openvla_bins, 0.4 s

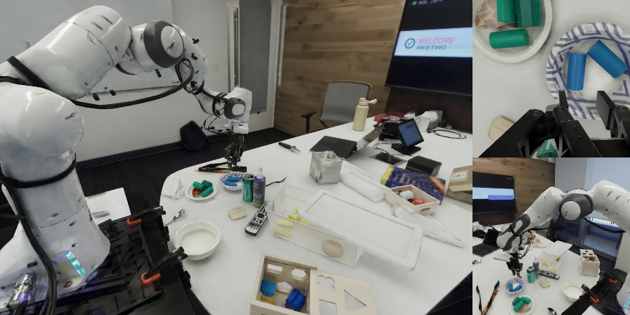R -19 31 1079, -15 93 34, 60 -18 78, 35. Camera 628, -1 -90 -43

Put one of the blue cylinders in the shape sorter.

127 137 137 126 130 129 102
